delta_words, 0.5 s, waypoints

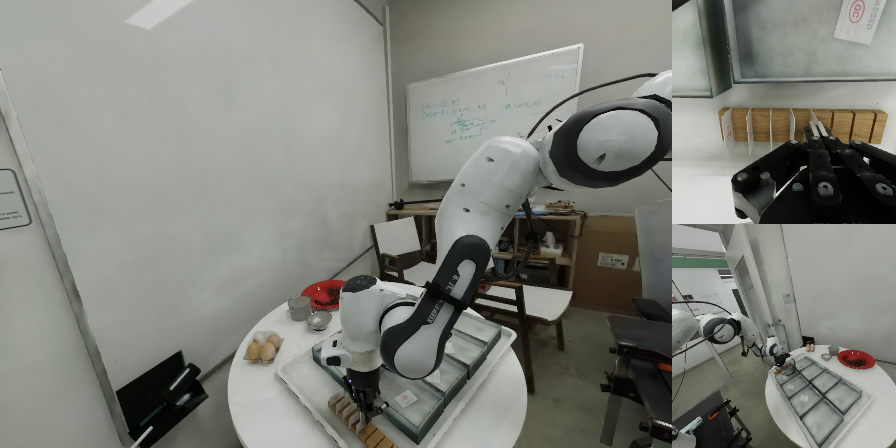R 16 585 490, -3 100 0, 64 2 -77, 2. Camera 628, -2 24 97, 100 9 0

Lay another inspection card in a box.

R right 1 up 44 near 1 tipaway 0 close 2
